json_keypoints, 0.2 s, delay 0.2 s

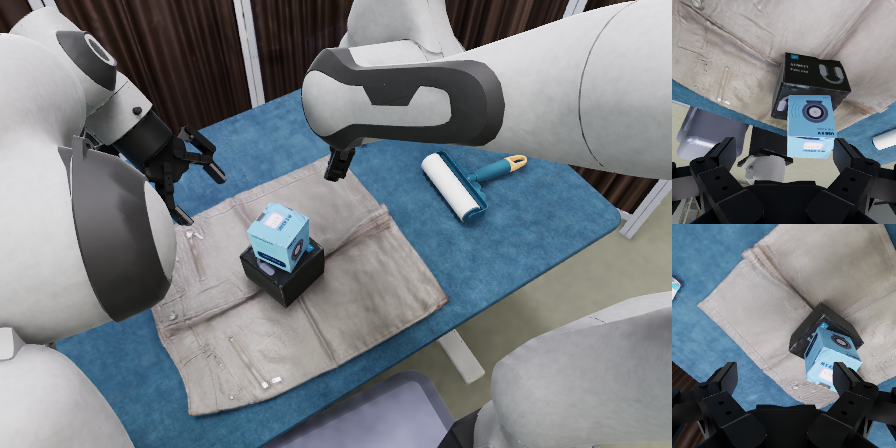R 450 -153 278, 21 15 -97, -83 56 -9, 85. L 500 52 216, -51 -39 -77, 61 -79 -1, 85. Camera -53 94 903, 51 -25 -83, -44 -90 0
{"right": {"points": [425.2, -171.2, 393.7, 493.4, -182.0, 282.5, 406.9, -123.9, 273.0]}, "left": {"points": [561.2, 98.9, 308.5, 531.9, 10.8, 216.2, 467.9, 93.8, 216.7]}}

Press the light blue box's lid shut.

{"done": true}
